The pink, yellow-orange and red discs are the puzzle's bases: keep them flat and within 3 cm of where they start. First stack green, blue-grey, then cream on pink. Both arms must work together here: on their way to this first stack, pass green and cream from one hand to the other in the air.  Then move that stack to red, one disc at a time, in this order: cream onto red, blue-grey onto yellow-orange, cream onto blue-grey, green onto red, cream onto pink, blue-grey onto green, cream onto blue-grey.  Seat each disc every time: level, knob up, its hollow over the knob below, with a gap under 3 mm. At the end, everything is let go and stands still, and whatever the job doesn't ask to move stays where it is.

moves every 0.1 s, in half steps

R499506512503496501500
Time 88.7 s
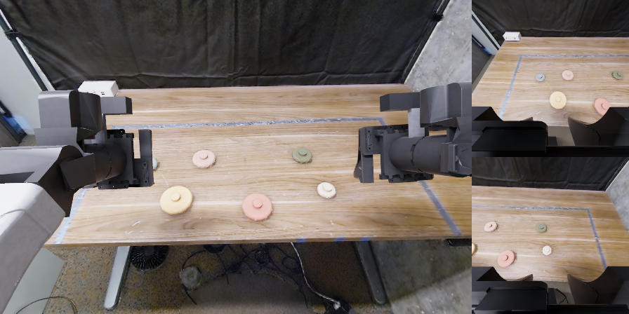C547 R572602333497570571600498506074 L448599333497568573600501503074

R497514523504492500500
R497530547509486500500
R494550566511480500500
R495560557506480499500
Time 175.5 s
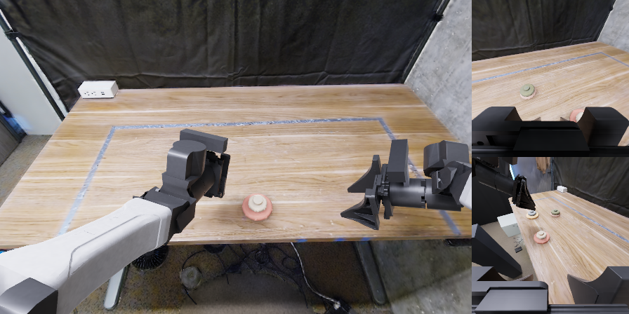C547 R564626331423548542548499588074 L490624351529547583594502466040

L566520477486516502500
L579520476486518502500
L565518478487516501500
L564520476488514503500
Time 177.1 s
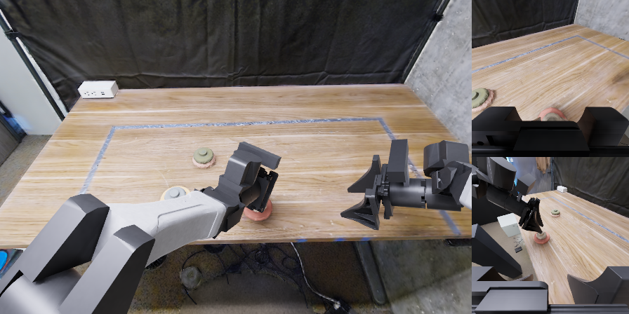C547 R564626331423548542548499588074 L516638348544556570584501446040

L501532493
L499536492
L498538490
L499532487
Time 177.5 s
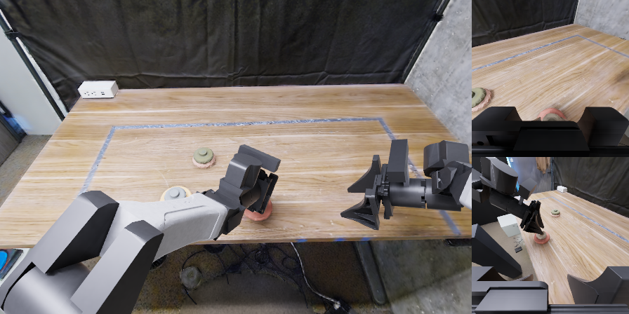C547 R564626331423548542548499588074 L517641348544556570584501446040

L499524487
L500518489
L500518489
L499518487
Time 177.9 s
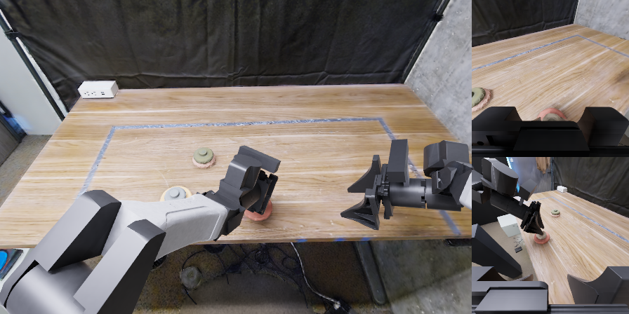C547 R564626331423548542548499588074 L517641348544556570584501446040

L499520487
L498518490
L499512494
L499504498
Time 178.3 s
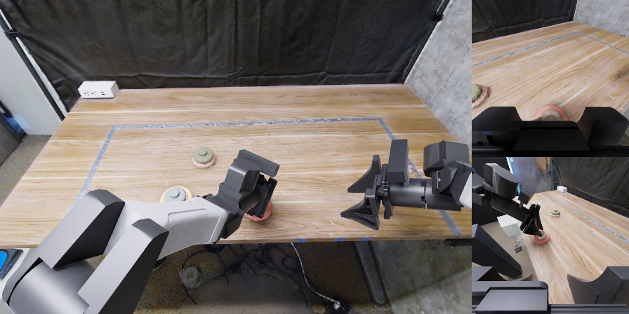C547 R564626331423548542548499588074 L516644347544557569584501446040

hold
hold
hold
hold
hold
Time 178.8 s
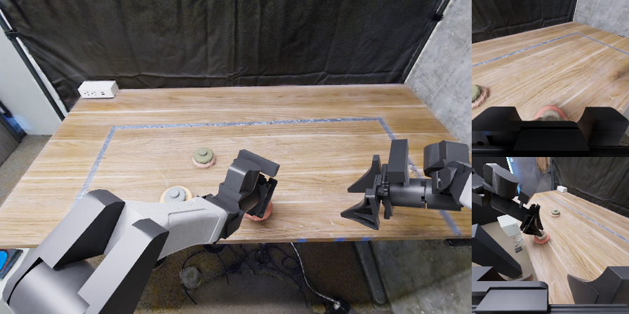C547 R564626331423548542548499588074 L517643347545557569584501445040

L500496500500498500460
L503492503502498499460
L502488505502498499473
L503484507504498498478
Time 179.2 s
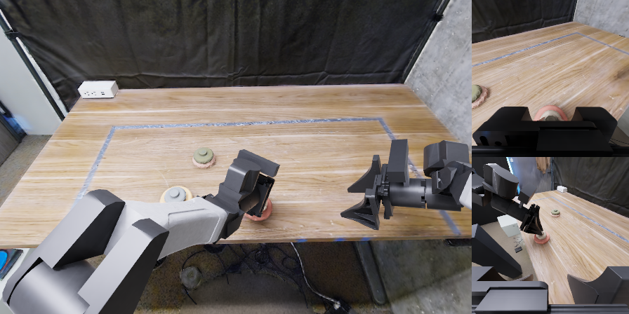C547 R564626331423548542548499588074 L516643347545557569584501445022

L501470508505498496478
L504454509508498494478
L503420512515498489490
L506384513524498485490
L474374511524492485490
L444384507520484487490
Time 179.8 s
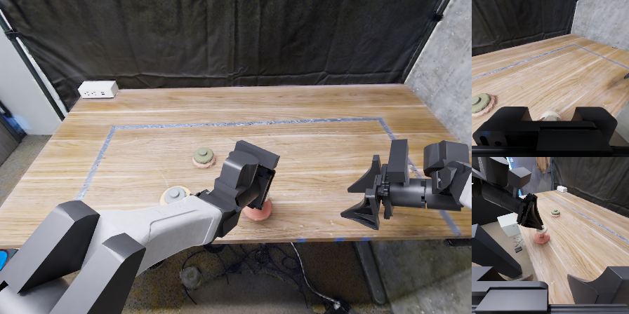C547 R564626331423548542548499588074 L516631348547548574584501446022

L415426501512478492490
L399464499502474499490
L397488496496472502490
L400494492495472502490
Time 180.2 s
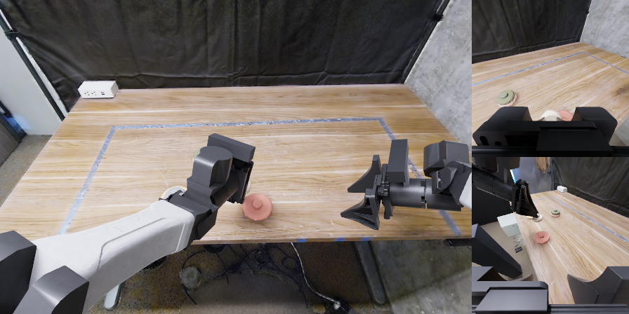C547 R564626331423548542548499588074 L502626348539545580590501455022

L399490490494472501490
L398486493496472500490
L396484494496472500490
L398488493496472500490
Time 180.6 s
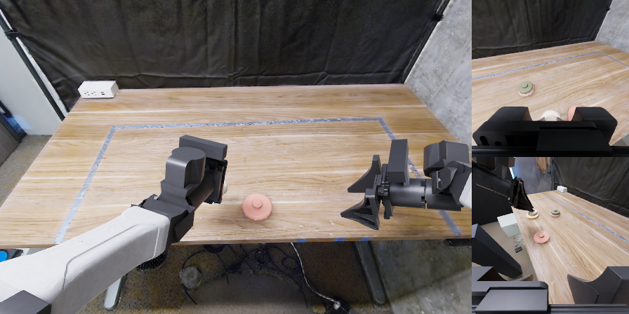C547 R564626331423548542548499588074 L487625348528547584595501468022

L401490489496474500490
L402492487496474500490
L402492487494474501490
L409492488494476501490
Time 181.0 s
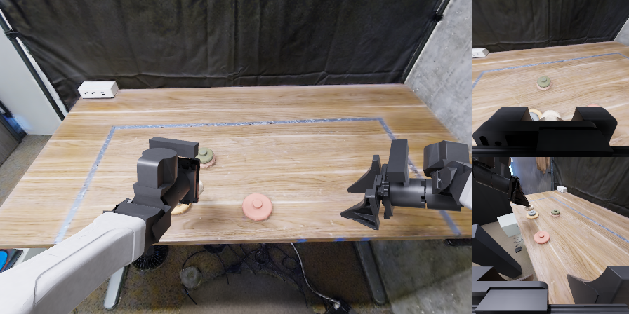C547 R564626331423548542548499588074 L471625348516549586598501481022

L436492489496482502490
L449502490496488502490
L459510492498490501490
L458512495497490499490
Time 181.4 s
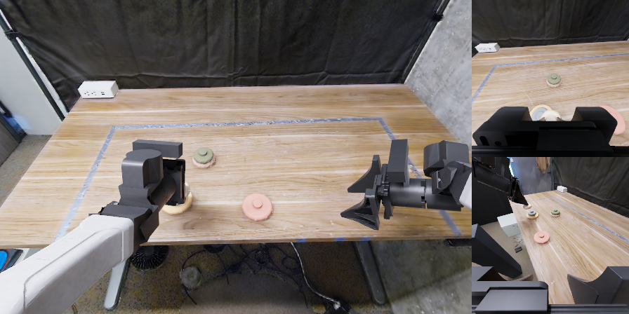C547 R564626331423548542548499588074 L463627347510551585599500489022

L460508498500490500490
L469500503502492499490
L480498505
L488500508
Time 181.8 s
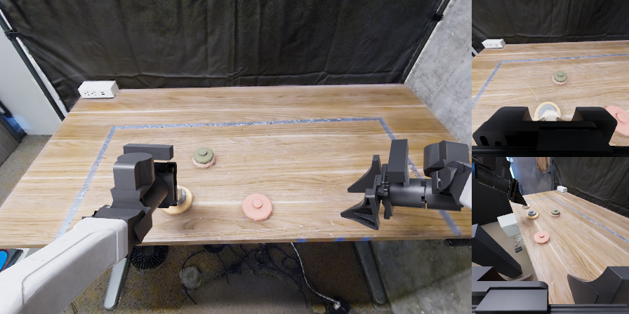C547 R564626331423548542548499588074 L459629347506552585600500493022

L493506508
L495510509
L493512508
L493508510
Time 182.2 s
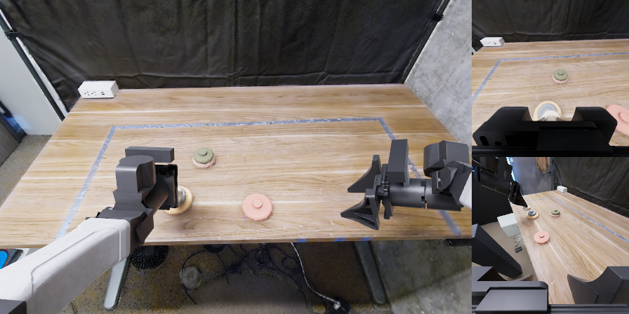C547 R564626331423548542548499588074 L459632347507553585600500492022

L493500510
L495494509
L494490507
L494490507
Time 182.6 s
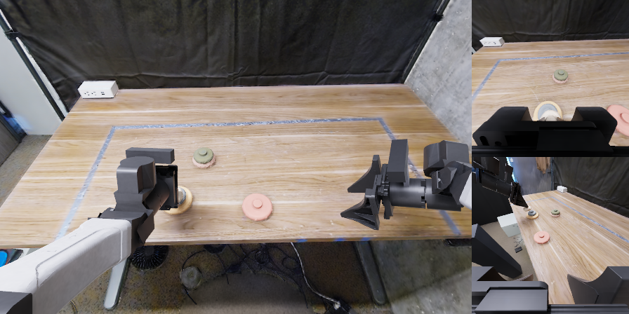C547 R564626331423548542548499588074 L459632347507552585600500492022

L494492505
L494492505
L495494504
L497494503
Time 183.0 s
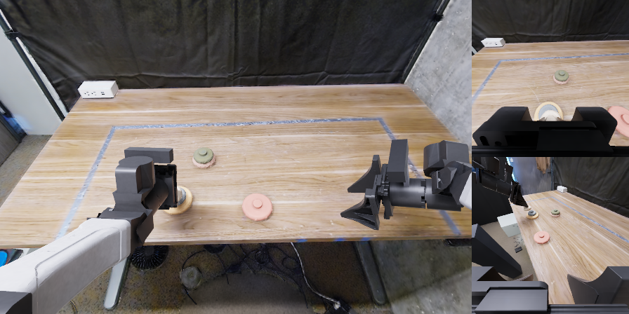C547 R564626331423548542548499588074 L458632348506551586600500493022

L499496503
L499496503
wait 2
L499500512
L496504521498498501490
L496502521
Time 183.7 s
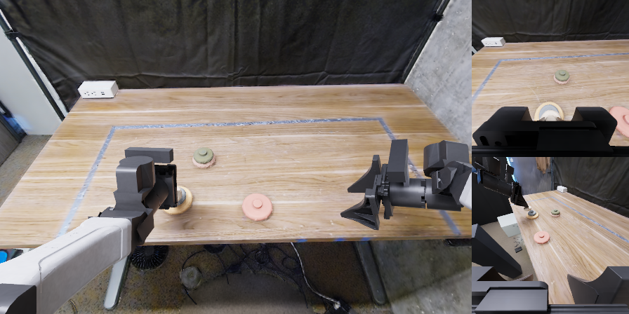C547 R564626331423548542548499588074 L458633349506552585600500493022

L496498526
L496492526
L495492528
L497494528501498502490
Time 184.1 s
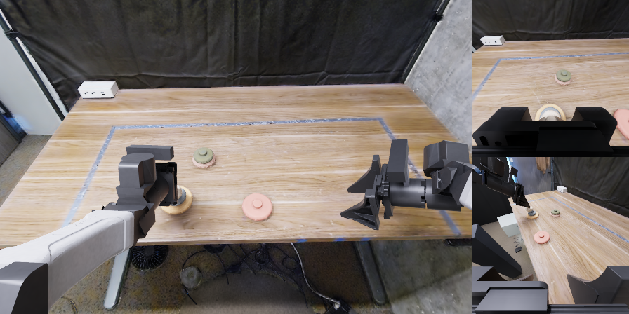C547 R564626331423548542548499588074 L457635351505553585600500494022

L499498522
L500500520498500501490
L500504515
L499500513
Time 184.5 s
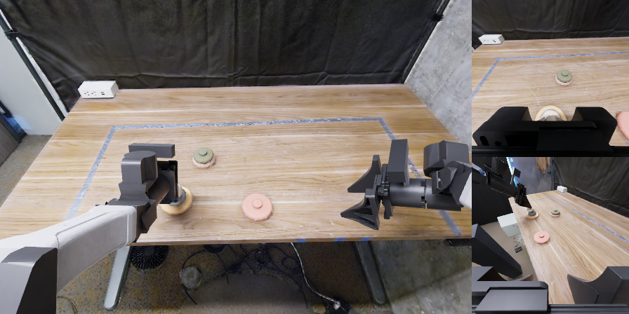C547 R564626331423548542548499588074 L457636353505554584600500494022

L500496509
L500492509
L500492509
L500492509
L500492509
L501492506
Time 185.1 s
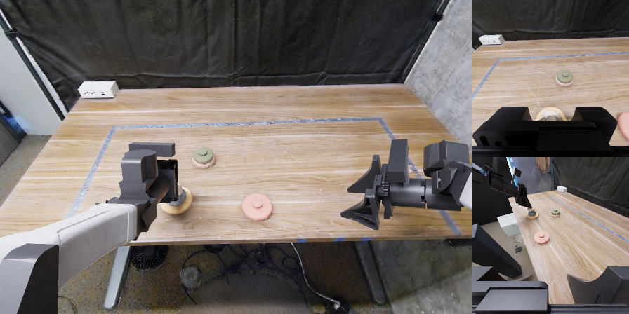C547 R564626331423548542548499588074 L457635354505554584600500494022

L501498502
L499502498
L501504497
L501504497
L499504498
L499504498
hold
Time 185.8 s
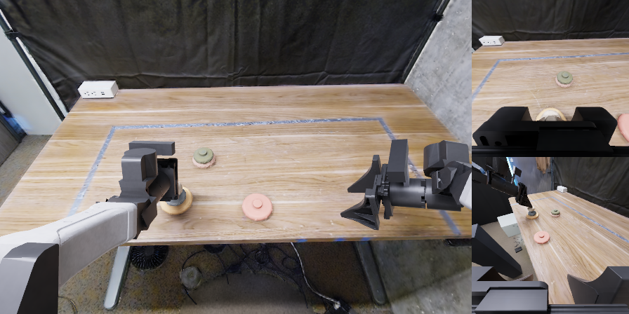C547 R564626331423548542548499588074 L457635354505554584600500494022

hold
hold
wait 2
L499508498497498499490
L499516498496498500490
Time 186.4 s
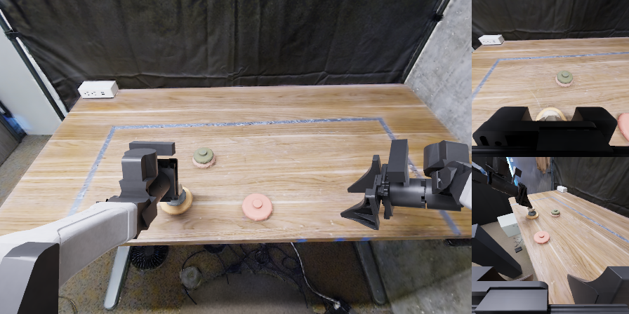C547 R564626331423548542548499588074 L457636354505554584600500494022

L501524497494498501490
L500526496492498501490
L500518496
L501510497
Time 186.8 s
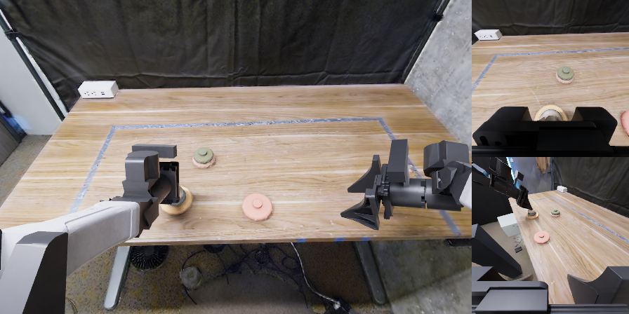C547 R564626331423548542548499588074 L457639354505557582600500494022

L501506497
L501508497
L501498497500500500520
L502490499502500499520
L502476499506500499533
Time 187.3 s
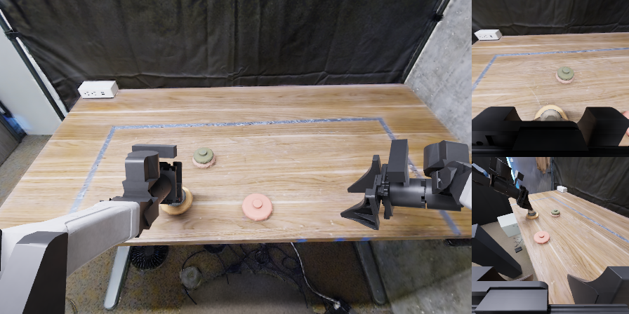C547 R564626331423548542548499588074 L457639354505557582600500494044

L500460500511500500514
L501426502520500500508
L501392502530498498500
L511396526526500499500
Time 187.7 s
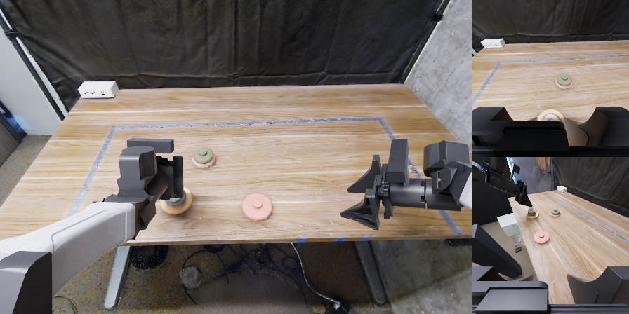C547 R564626331423548542548499588074 L457630355505550586600501494055

L524418548519502498500
L527454551508504499500
L535492554496504500500
L543520553487506499500
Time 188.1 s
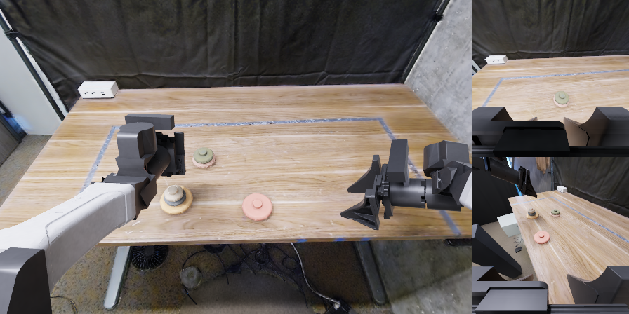C547 R564626331423548542548499588074 L460619365507543590600501492055

L547530562483506501500
L548526564483506501500
L546522565483506501500
L546520565485506500500
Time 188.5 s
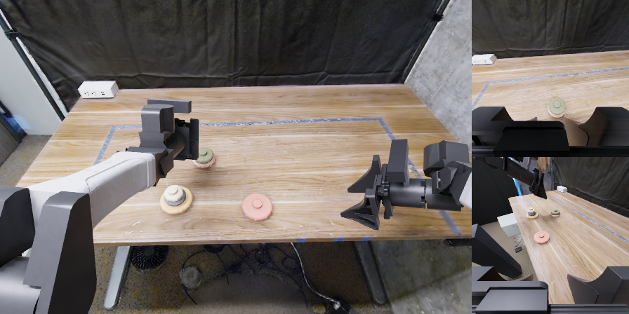C547 R564626331423548542548499588074 L467621379510548587599501488055

L532520538487504499500
L533532535485504500500
L535542539483504501500
L539542548485504500500
